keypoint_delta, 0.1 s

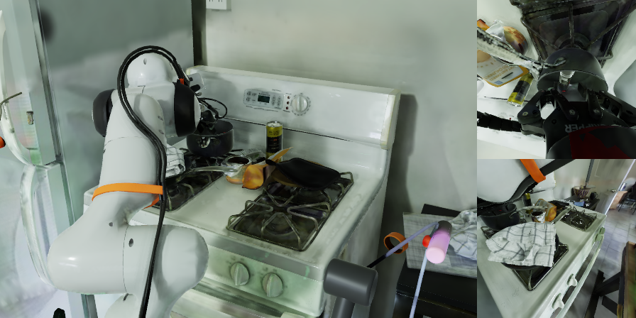R -110 539 1481, 45 82 35, -75 13 65, 55. Camera 656, 0 40 92, 100 1 0

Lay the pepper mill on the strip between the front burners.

R514526516497500505505496501
